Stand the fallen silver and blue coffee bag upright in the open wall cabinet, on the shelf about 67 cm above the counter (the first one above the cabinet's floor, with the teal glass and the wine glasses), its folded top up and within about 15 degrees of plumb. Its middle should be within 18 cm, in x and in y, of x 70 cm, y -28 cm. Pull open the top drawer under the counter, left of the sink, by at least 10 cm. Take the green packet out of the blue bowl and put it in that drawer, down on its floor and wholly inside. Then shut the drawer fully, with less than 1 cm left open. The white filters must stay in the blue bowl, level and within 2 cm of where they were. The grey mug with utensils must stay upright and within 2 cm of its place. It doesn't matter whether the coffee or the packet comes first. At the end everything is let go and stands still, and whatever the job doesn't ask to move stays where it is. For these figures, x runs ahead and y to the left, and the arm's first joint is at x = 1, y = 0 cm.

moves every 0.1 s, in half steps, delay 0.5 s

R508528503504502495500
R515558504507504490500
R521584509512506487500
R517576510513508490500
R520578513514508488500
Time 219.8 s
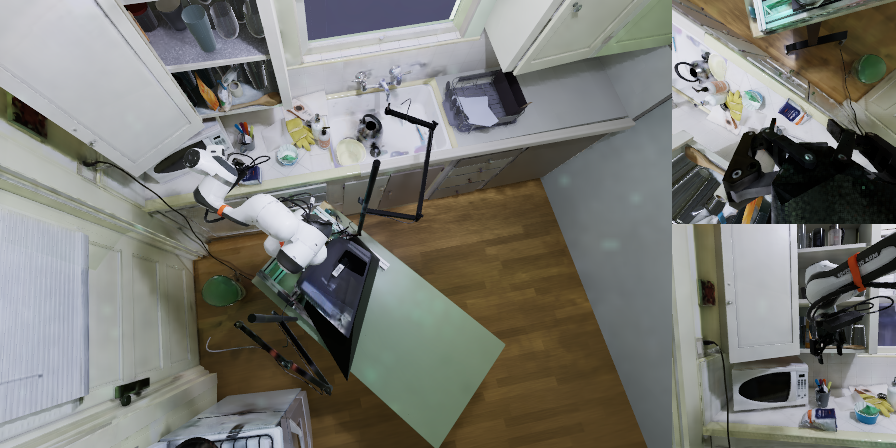C574 R394824399512596525427526437088e480757306

R522578517517508488500
R524586518518508486500
R521572516516508489500
R521576516514508488500
R521578516514508488500
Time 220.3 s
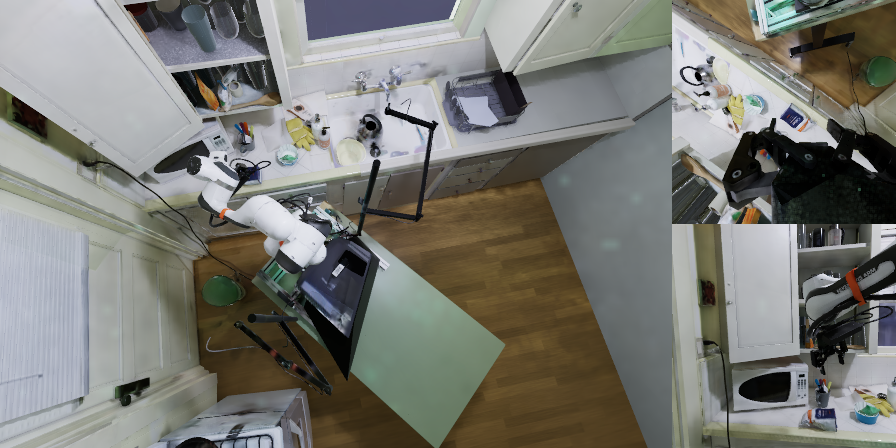C574 R397834399518595527427531439088e479756306

R521586519517508488500
R518572516514508488500
R518576516514508488500
R518578516514508488500
R520588517515508486500
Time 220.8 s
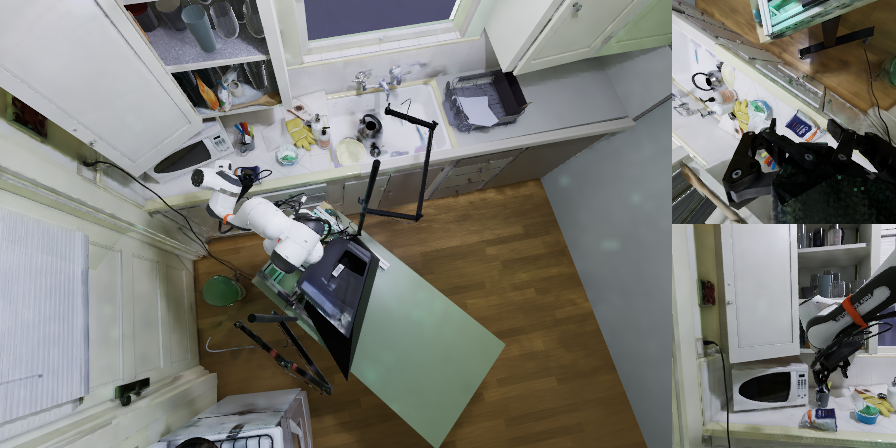C574 R401849400527591532428541444088e474755307

R515576514513506490500
R515580514513506490500
R515582514513508490500
R516590515514508488500
R512578511510506490500
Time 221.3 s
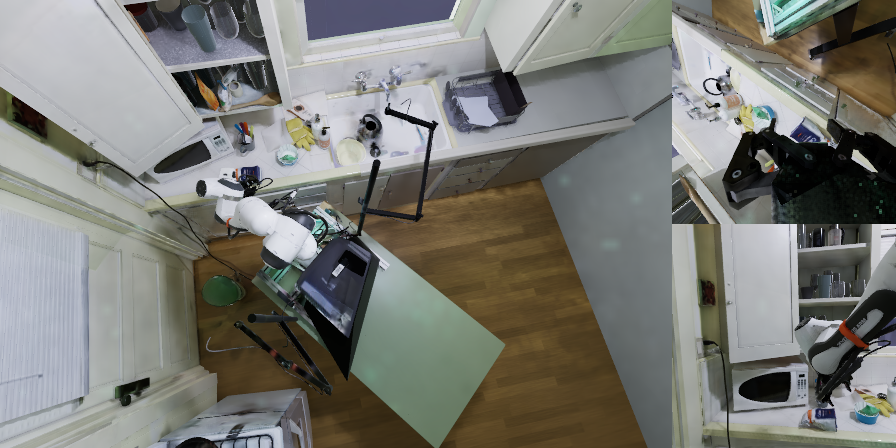C574 R405863401536585537430551451088e466752311

R512584511509508492500
R512588511510508490500
R509594514513508490500
R502582511509508492500
R502586511507510490500
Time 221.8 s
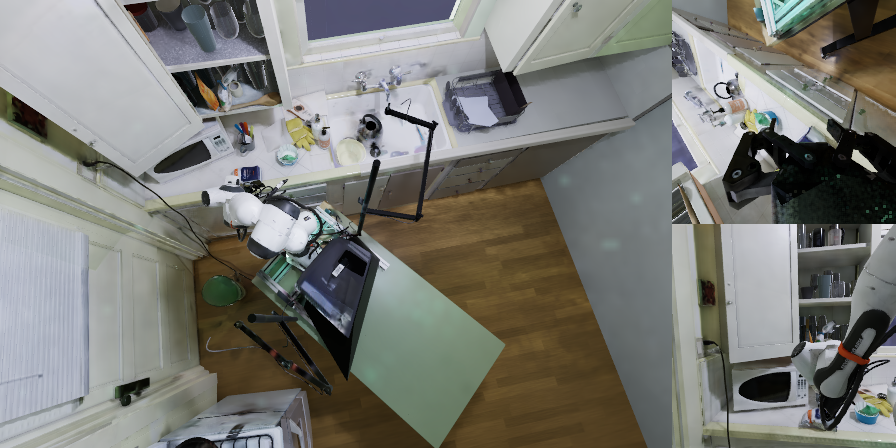C574 R409878403545578542433561458088e454750320

R504586515510510487500
R507594518512510487500
R504582515510510490500
R505588514508510489500
R508590516511510488500
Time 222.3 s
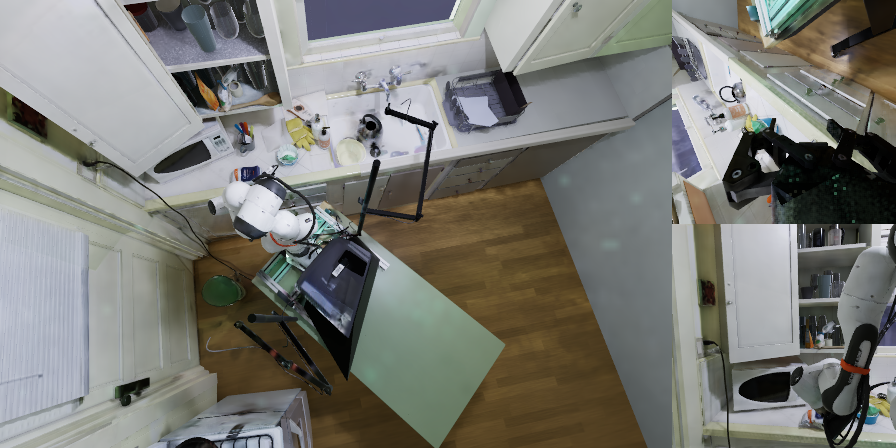C574 R414893403552572546437569464088e442750337

R511598518514510485500
R506584515511508488500
R508590513512508487500
R508592516514508485500
R511596518516508485500
